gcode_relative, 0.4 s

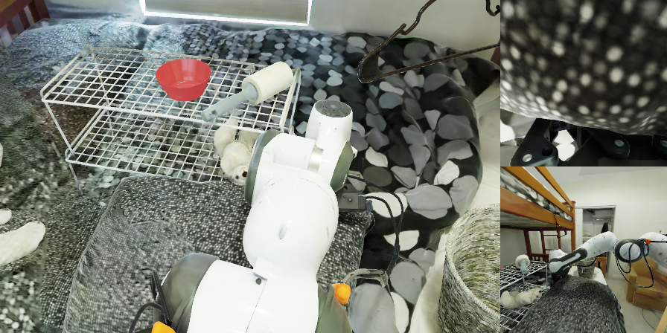R 625 471 61, 1 4 -100, -83 56 1, 75. Camera 150 -3 900, 37 59 -71, 84 -54 -1

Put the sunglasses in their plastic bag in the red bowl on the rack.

G91 G1 X-2.2 Y-1.5 Z-8.4 A0.0 B0.0 C0.0 S74.5
